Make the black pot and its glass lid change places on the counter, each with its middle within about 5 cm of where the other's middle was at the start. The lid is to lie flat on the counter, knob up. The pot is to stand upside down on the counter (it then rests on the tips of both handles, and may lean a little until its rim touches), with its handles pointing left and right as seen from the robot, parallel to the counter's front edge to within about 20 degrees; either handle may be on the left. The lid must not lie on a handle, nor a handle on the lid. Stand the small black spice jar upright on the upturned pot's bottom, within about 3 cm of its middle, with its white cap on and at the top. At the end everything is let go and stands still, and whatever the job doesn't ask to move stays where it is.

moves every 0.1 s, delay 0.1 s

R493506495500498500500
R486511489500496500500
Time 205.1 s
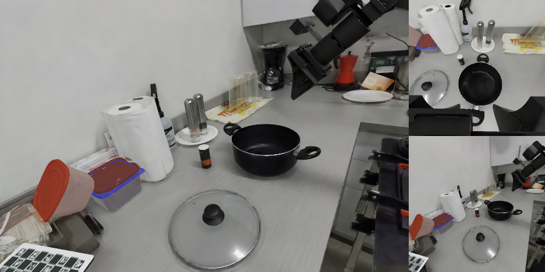C526 R560543396443567548564499577074

R477519482500493500500
R474527479500492500500
R473532478499492500500
R472531480500493500500
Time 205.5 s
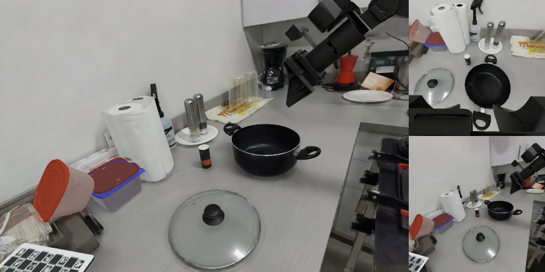C526 R553547389438566543556499583074

R470529482500493500500
R469530482500493500500
R469533482499494500500
R470535481499494499500
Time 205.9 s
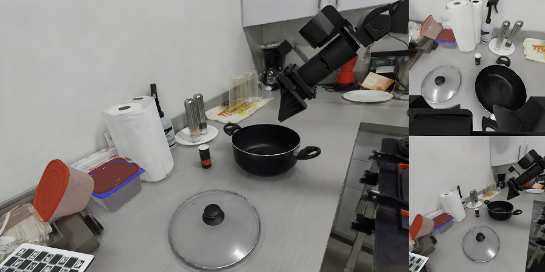C526 R544553382433565537547499588074

R470534480499493500500
R470533480500493500500
R471533480500493500500
R470533480500493500500
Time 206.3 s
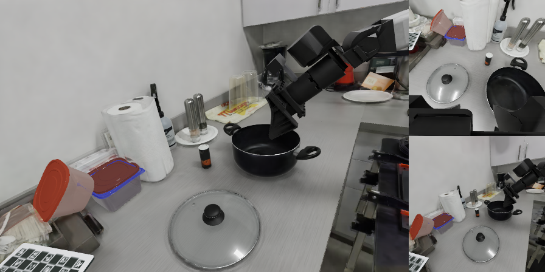C526 R535561374430564530539499592074

R470534480500493500500
R471534479500493499500
R472534478500493499500
R472534478500492499500
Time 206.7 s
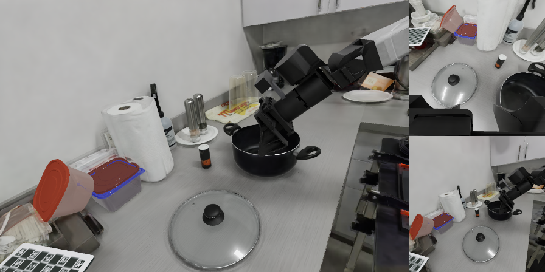C526 R526568367427564524530499595074

R472534479500492500500
R472534479500492500500
R471532477500491500500
R471531476500490500500
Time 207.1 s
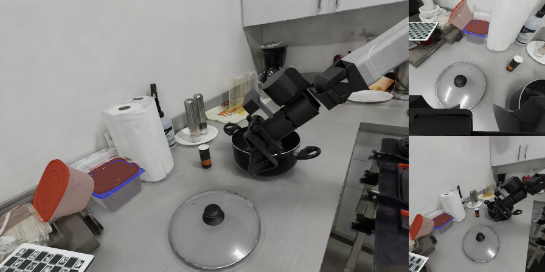C526 R517577360425564518522499597074

R471527477500490501500
R472520480501491502500
R475516483501492502500
R482511488501494502500
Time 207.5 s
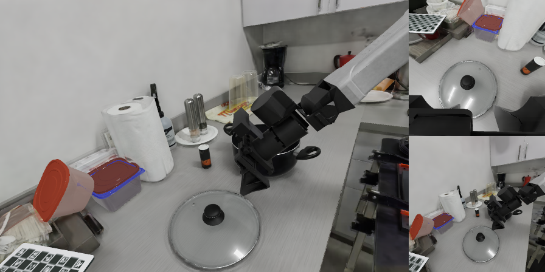C526 R510585354424564512514499599074

R485511490500495501500
R488513491500495500500
R489515490500495499500
R491515489500495499500
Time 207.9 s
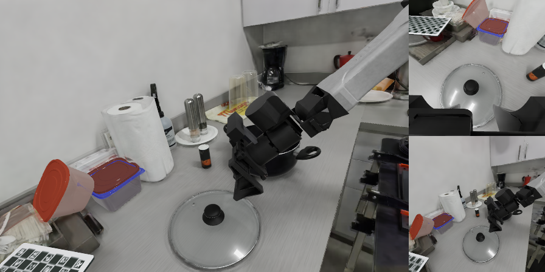C526 R506586351422562510511499599074

R493515489500495498500
R492514490500495499500
R492514491500495499500
R493514491500496499500
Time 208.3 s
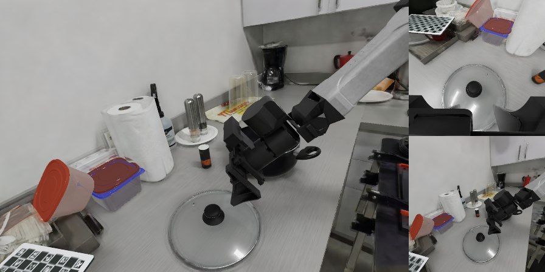C526 R503588349422562507509499600074

R495513492500496498500
R497512493500497498500
R498511495500497498500
R499511496500498498500
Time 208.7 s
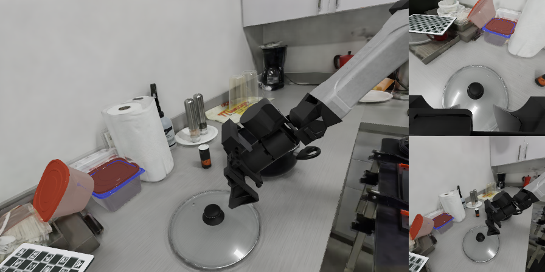C526 R502589348421561506507499600074

R499511496500498498500
R500511496500498498500
R500510496500498498500
R501507497
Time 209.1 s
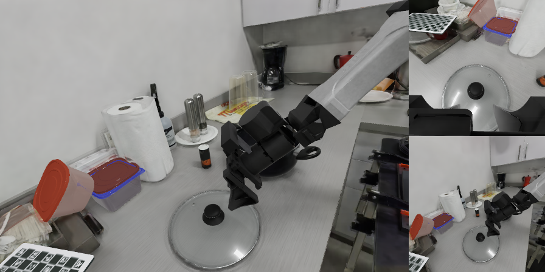C526 R502590348422562506506499600074

R500503498
hold
hold
hold
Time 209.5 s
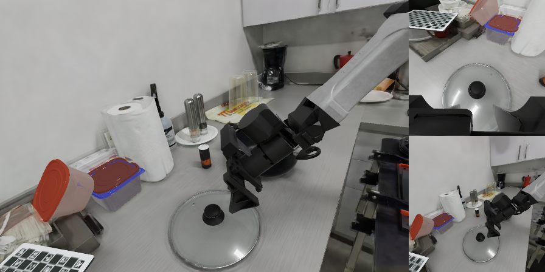C526 R502591347422562505505499600074

R493506501
R485511502
R477517503
R476517503
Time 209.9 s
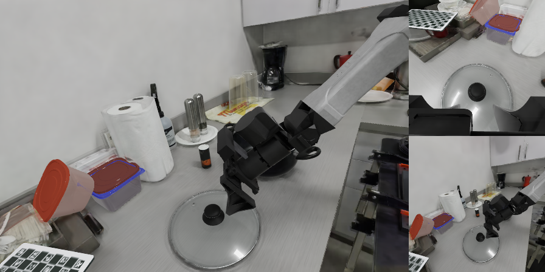C526 R499594347422563505505499600074

R480512502
R483508502
R485505502
R486505502
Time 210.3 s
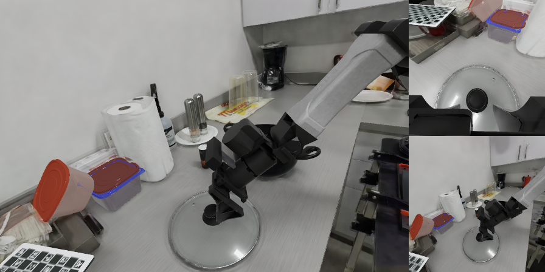C526 R493599348423563504505499600074

R489505502
R493504502
R494504502
R494504502
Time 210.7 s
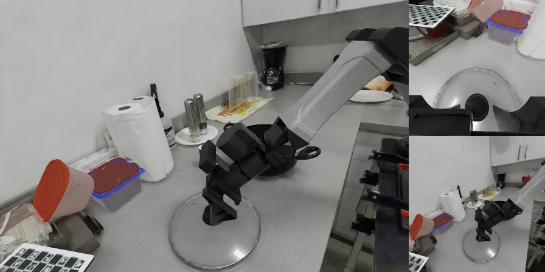C526 R490601348422563504505499600074

R493505502
R493506502
R495504502
R497502501
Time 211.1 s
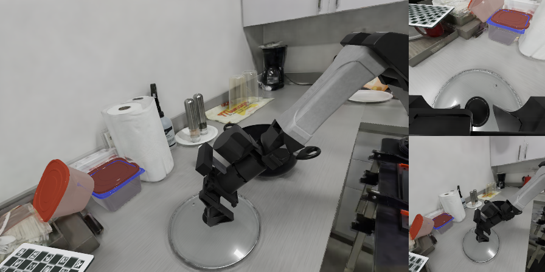C526 R488602348422563504505499600074

hold
hold
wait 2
R499500501500500500460
R500501501500500500460
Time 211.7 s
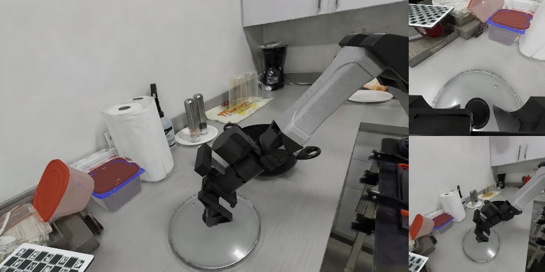C526 R487602348422562504505499600068

R501501501500500499460
R501501501500500499460
R501501501500500499460
R501501501500500499460
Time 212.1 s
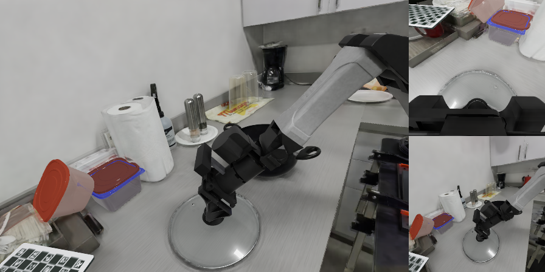C526 R487602348422562504505499600042

R502484501
R502466501
R503443501500503500490
R503420502500505502490
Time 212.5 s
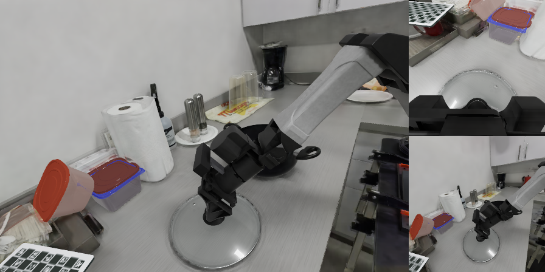C526 R488602348424565504505499600042

R499420503501505505490
R492425503501504510490
R494413509501508514490
R494423508501507514490
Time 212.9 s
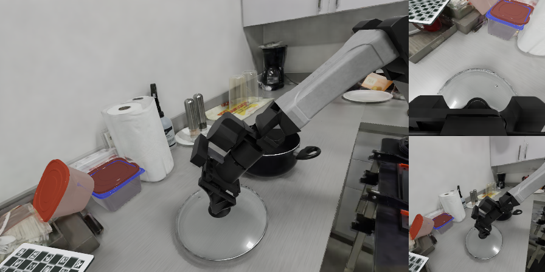C526 R492595348431572505506499600042

R493429507501506514490
R494414512502509515490
R492420512502508516490
R490424511502507516490
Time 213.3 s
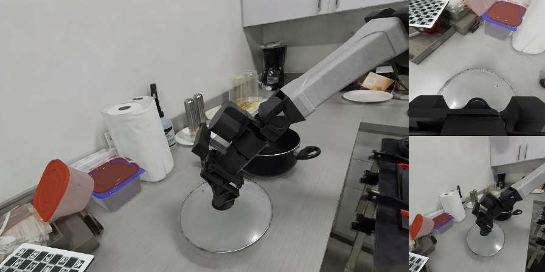C526 R495590349433574508510498600042

R498419516502509517490
R497428515502509516490
R507423523502512515490
R503429522502510516490
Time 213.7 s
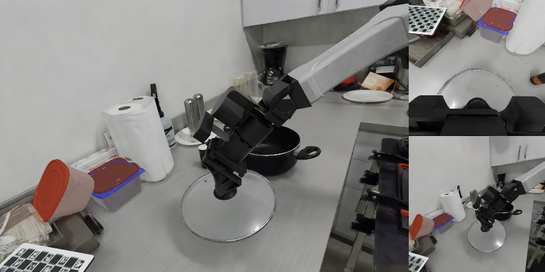C526 R497582350433573511514498599042

R511431527502511515490
R517434531503512515490
R525439533503514513490
R530444535503514512490
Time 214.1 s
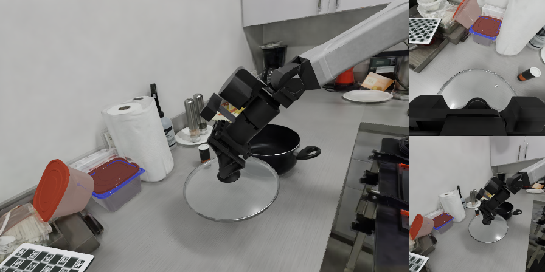C526 R501574357431571516521498598042

R531448536503514512490
R532452536503514512490
R532454535503513512490
R531456535503513512490
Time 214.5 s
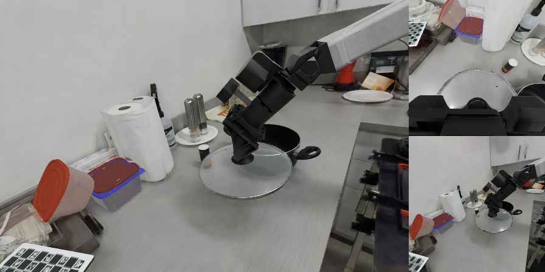C526 R512569366434571524532498595042

R531457534504512512490
R531458534504512513490
R531459533505512512490
R531460533505511512490
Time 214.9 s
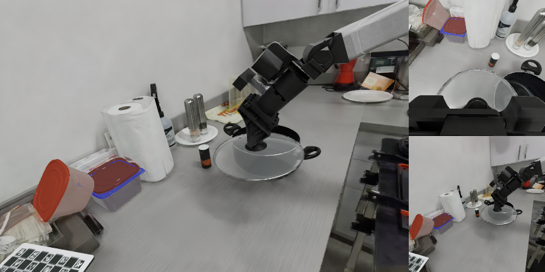C526 R523567377437571531542498591042

R530460532505511512490
R531461532505510511490
R532462532506509511490
R532463531506509510490
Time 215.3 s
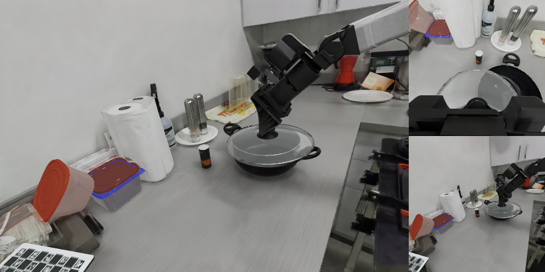C526 R534564387440571538552498585042

R532465530507508510490
R532466530507508509490
R532466530507508509490
R532466530507508509490
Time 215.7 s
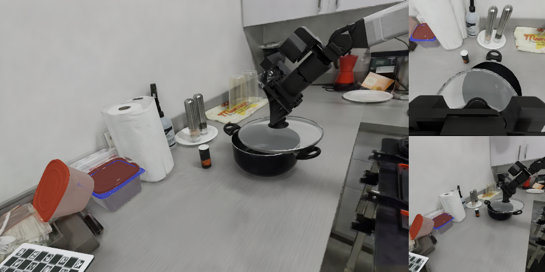C526 R545562397445570545561498579042

R532466530508508509490
R532467529508507508490
R532467528508507508490
R532468528509507508490
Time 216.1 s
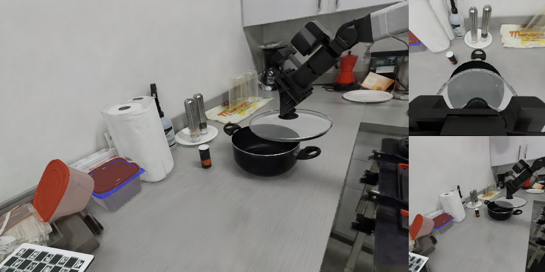C526 R557560407449570550569499572042

R532466529509507507490
R532465529510507507490
R531464530510506507490
R530462531511506507490
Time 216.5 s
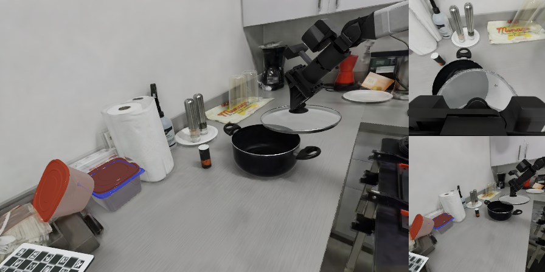C526 R568560415455572553576499565042

R529459533512506507490
R527457535513506507490
R527458536513506506490
R527463537512507506490
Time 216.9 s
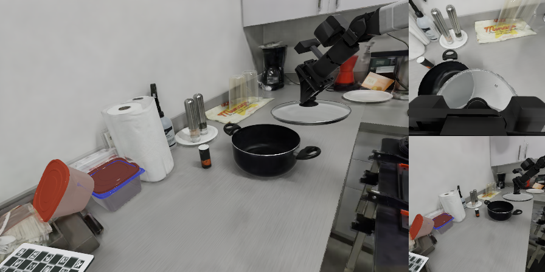C526 R580557424460571558582500558042

R528470537511507505490
R529475536510507504490
R529479536511508503490
R528480538512508503490
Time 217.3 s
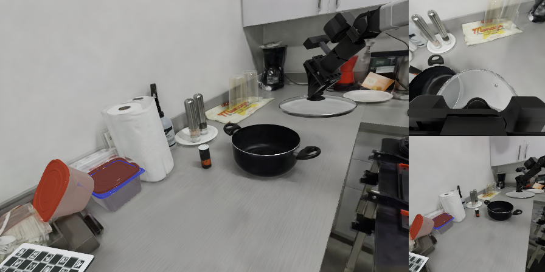C526 R591558432465571561587500549042

R526484539513509503490
R525486541515509504490
R521491541516509504490
R520497539517510503490
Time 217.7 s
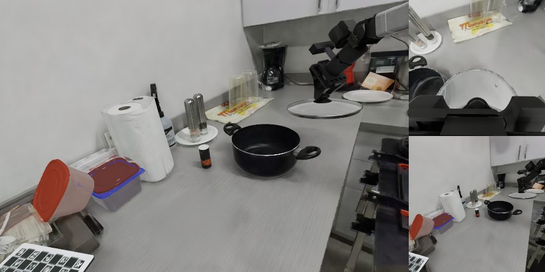C526 R601563439472573562592501540042

R516507533515510503490
R514514530514510502490
R511516528513511502490
R510513528515511502490
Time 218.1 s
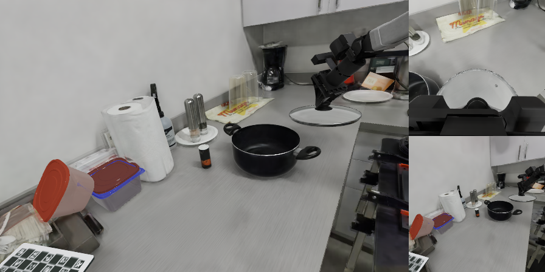C526 R605575444477573565594500533042

R508511528516511503490
R506510528517510503490
R504511528517510503490
R503510528517510502490
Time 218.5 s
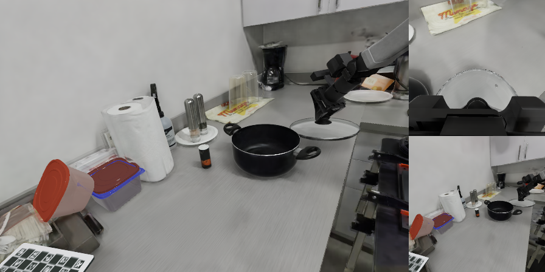C526 R607589444482574565596500527042

R502497527517508502490
R501492527517507502490
R500488528518505503490
R499489527518505503490
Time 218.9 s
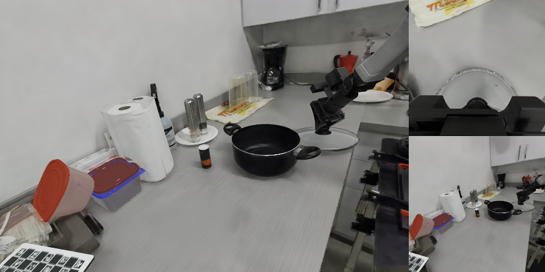C526 R609600445486574566598499522042

R499487523516504503490
R499488519513504502490
R499490517511503502490
R499492515510503502490
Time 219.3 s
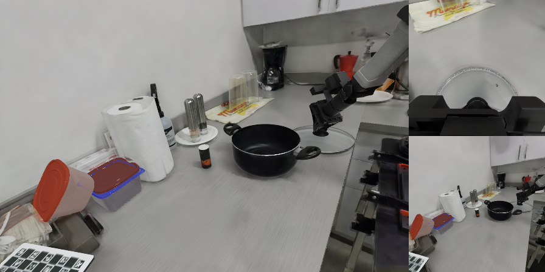C526 R608602448486569571598499520042

R499491513510503502490
R499494510508502502490
R500498507507502501490
R500501506506502501490
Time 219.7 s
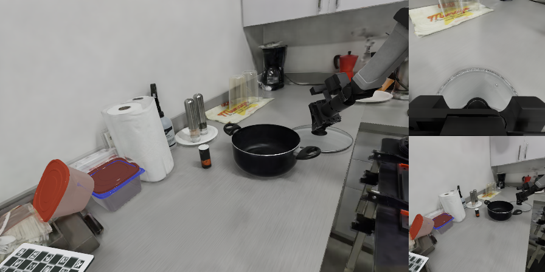C526 R608602450486566574598499520042

R500504504505502501490
R500504501503502501490
R501504498
R501504496
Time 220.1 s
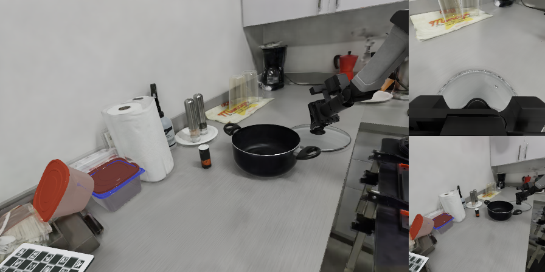C526 R608602452486563576598498519042

R501504495
R501504495
R501504495
R501504495
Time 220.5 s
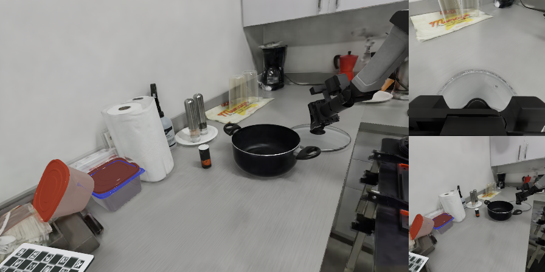C526 R608602453486562577598498519042

R501504495
R501504495
R501504495
R501504495
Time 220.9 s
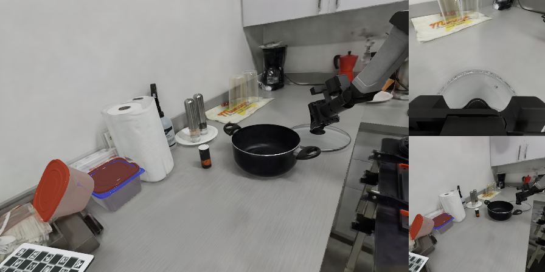C526 R608602453486561578598498519042

R501504495
R501504495
R501504495
R501505495498501500522
R501504495498501500522
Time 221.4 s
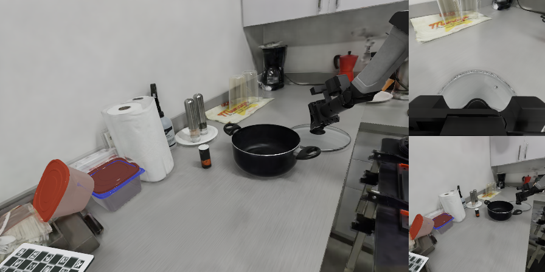C526 R608602453487561578598498518042

R501504495498500500521
hold
R499495505
R499495505
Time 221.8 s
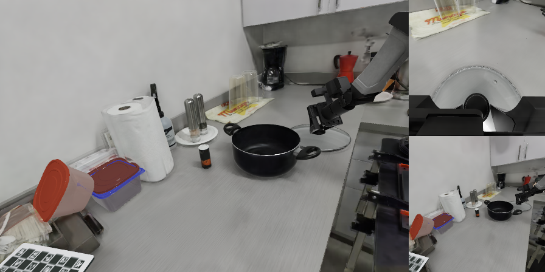C526 R609604450488564576599499516062

R499495505
R499495505
R499480502502498500509
R499464499502498500509
R497445491500496501507
R495427490501493502500
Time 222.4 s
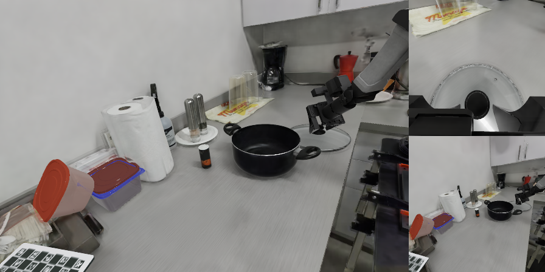C526 R608602448488566574599499517073

R491422485499489503500
R489429475496485504500
R488445462490482503495
R488458453485480503495
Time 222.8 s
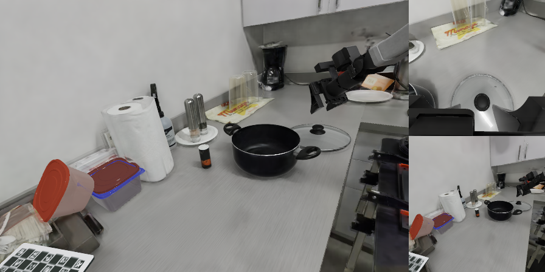C526 R605577445477564573596503528071

R488470451484480502495
R487476452484480501500
R488484452485480500495
R487487453487480499500
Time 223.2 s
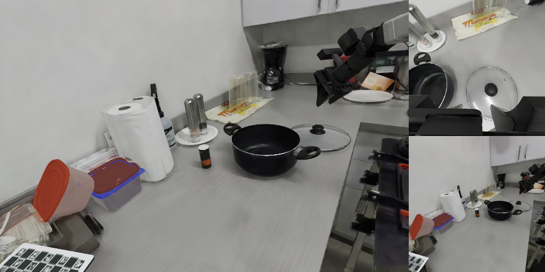C526 R601568432463574557589510545063

R486491453488480498500
R486493454490479498500
R484496456491479497494
R485499459492479497494
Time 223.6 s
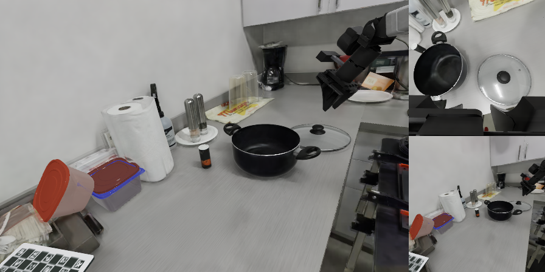C526 R598568418457583536580517558060

R486500464494481496500
R488500470497484496500
R491500476499487497500
R495498485501491498500
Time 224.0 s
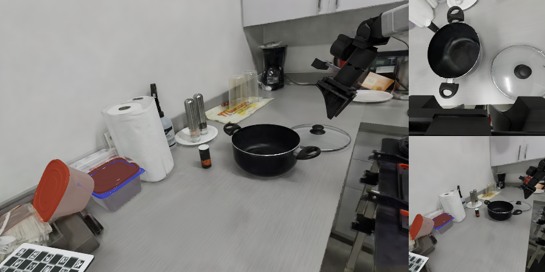C526 R594570405455587518568521570055

R497500488501493498495
R497501490501493498495
R496501490501494498500
R497501491502494498500
